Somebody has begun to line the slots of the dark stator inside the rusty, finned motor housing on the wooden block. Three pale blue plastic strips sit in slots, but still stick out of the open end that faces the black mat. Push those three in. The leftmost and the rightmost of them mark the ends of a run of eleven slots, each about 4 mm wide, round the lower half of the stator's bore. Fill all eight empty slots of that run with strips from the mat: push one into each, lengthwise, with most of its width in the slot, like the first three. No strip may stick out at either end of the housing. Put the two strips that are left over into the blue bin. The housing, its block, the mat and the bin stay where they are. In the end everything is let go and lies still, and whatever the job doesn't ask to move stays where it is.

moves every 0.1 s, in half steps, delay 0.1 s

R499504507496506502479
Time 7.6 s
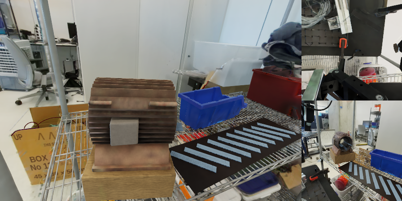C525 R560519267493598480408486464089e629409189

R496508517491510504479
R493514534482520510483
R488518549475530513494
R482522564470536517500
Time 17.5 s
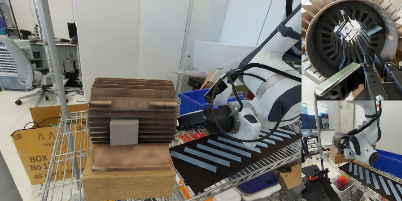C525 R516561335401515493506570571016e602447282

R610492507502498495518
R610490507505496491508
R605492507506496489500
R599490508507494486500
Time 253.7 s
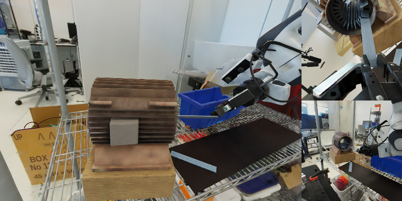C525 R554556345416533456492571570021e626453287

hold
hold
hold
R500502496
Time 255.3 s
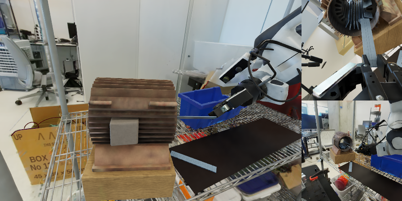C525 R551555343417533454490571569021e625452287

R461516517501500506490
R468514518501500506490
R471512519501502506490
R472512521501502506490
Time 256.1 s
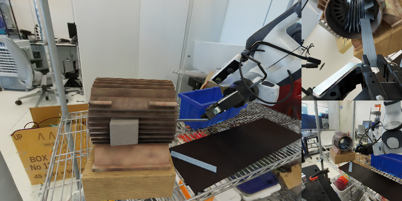C525 R545557342419533452488571570021e622453287

R476510521499504507490
R483508520498504505490
R485506522498504505490
R485506522500504504490
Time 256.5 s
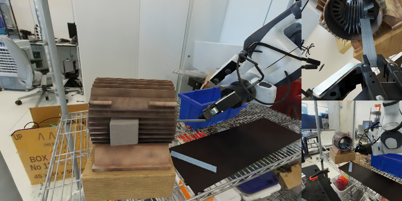C525 R543557342419533452488571570021e621454288

R485506522500504504490
R486506519500504504490
R490506513
R494504507
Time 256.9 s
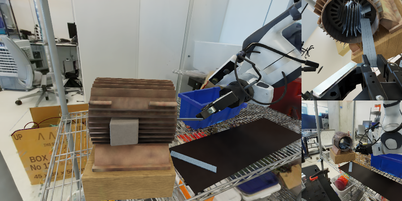C525 R542558344417532454488571570021e621456288

hold
hold
R502496499
R501496497
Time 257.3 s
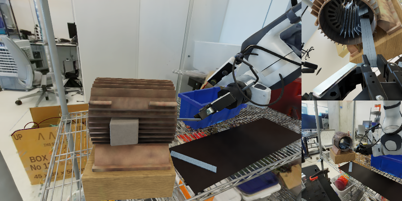C525 R541558345417531454488571570021e621457289

R503496497
R503496497
R503498497
R503498497
R503498497
R503498497
R501496497
R499494498
R499494498
R499494498
R499496498
R498496496
R498498496
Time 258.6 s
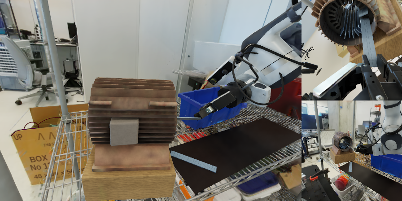C525 R541558346417531454488571570021e621457289

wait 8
R499500503
hold
hold
hold
hold
hold
R497502503
R497502503
R497502503
R497502503
R495502504
R495502504
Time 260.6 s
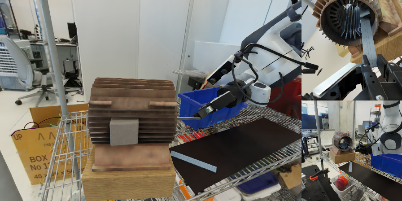C525 R541557345417531454488571570021e621457289

R491502504
R486502504
R488502503
R488502503
R488502503
R488502503
R488502503
R488502503
R488502503
R488502503
R488502503
R488502503
R488502503
R488502503
R488502503
R493502505
R500502504
R507502506
R509502507
R509502505
R509502505
R508502503
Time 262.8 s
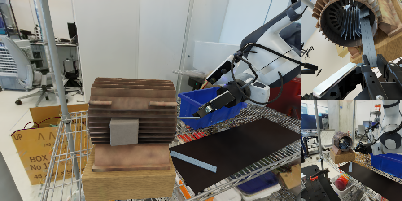C525 R540557345417531454488570570021e621457289

R510502502
R512502503
R512502503
R512502502
R509502501
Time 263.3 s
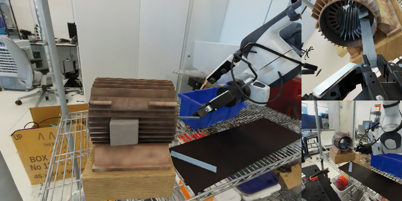C525 R541557346417532454488570570021e621457289

R506500498
hold
hold
R500500496
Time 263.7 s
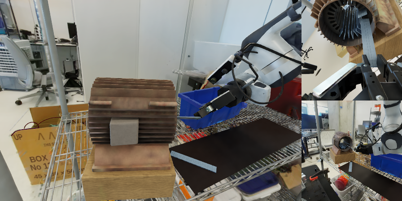C525 R541558346417532455489570570021e621457289

R500500496
hold
hold
hold
hold
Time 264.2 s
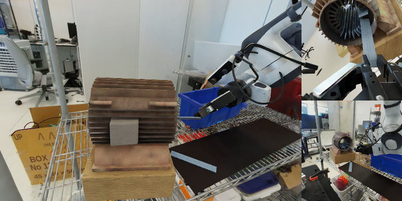C525 R541557346417531454488571570021e621457289

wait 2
R496500502
R494500501
R493500499
R493500499
R493500499
R493502499
R488502498
R482502499
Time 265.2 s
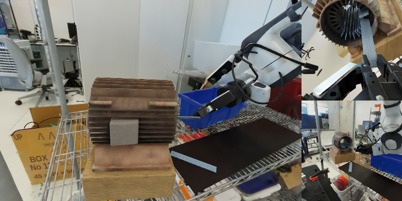C525 R541557346417531454488571570021e621457289

R485502500
R487504501
R493504503
R494504502
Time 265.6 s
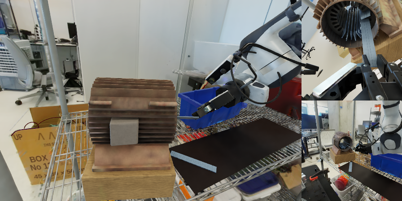C525 R540557345417530453487571569021e620457289

R495504504
R495504504
R497504503
R499502503
hold
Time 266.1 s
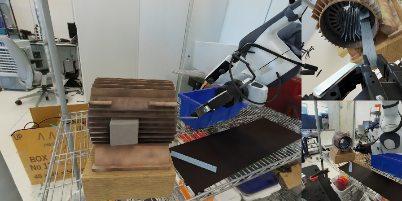C525 R539557345417531454487570570021e620457289

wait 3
R496500500
R488498498
R481498497498502501490
R474496496
R470496496499502498490
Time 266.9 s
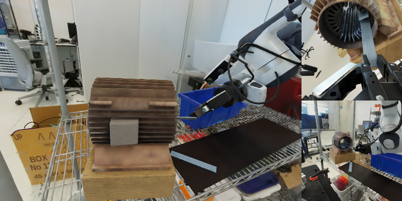C525 R538557345417531454488571570021e619457289

R467494494
R465494493499504498490
R465492493
R463492494
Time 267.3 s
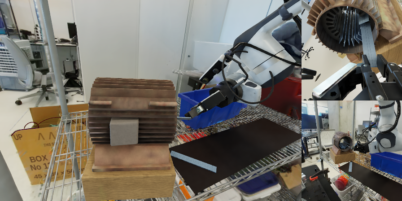C525 R533558345417532454489571569021e617457289

R465492493501506497490
R462492492501506497490
R462494492501506497490
R466494493500506496490
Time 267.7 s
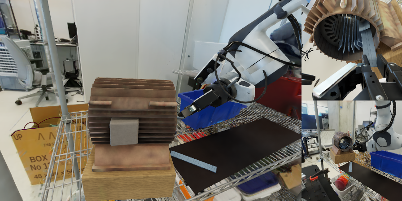C525 R528557344417532454489571569021e615457289

R471494493500506496490
R478494494500506496490
R481494495501506497490
R482494494501506497490
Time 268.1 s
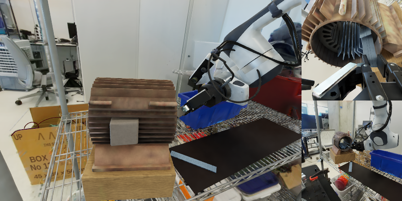C525 R523557344417532455490572569021e613457289

R482496494503506497490
R483496496503506497490
R488496497502506495490
R495496498502506495490
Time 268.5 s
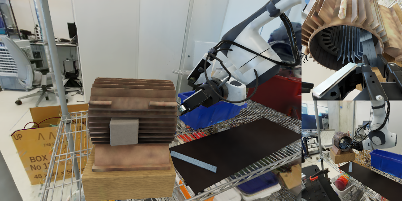C525 R521557343417532455491571569021e612457289

R499496498501504497490
R501496497
R501496497
R501496497
R501496497
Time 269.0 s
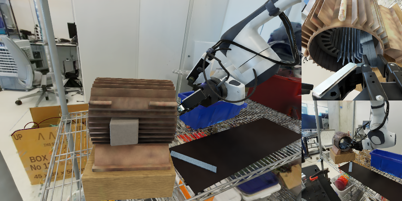C525 R520557343417533456491572569021e612457288

hold
hold
hold
hold
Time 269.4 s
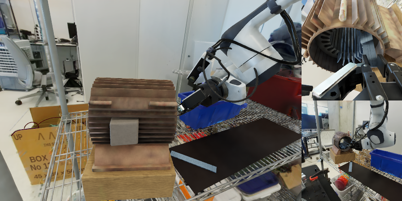C525 R520557343416534457493571570021e612455288

hold
hold
hold
R502498499500500500514
R502498499500500500514
